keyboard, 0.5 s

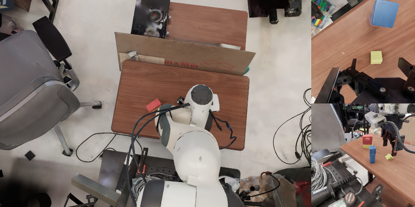R 151 1184 205, 1 100 -1, -78 1 62, 88. Camera 1239, 0 98 21, 100 0 0

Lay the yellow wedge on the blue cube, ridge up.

> d2 f15 w3
